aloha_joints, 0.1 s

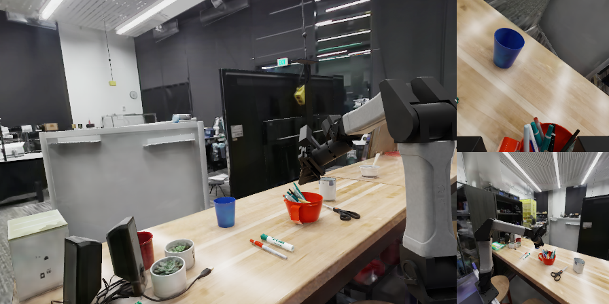R joints -38 95 77 -28 -44 -61, 400 -194 165, 82 24 -52, 47 -80 38, 27. Camera -85 522 381, 77 -63 -12, -64 -76 -7
[-0.656, 1.655, 1.350, -0.491, -0.766, -1.070, 0.36]

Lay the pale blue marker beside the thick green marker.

[-0.653, 1.709, 1.340, -0.453, -0.777, -1.083, 0.38]
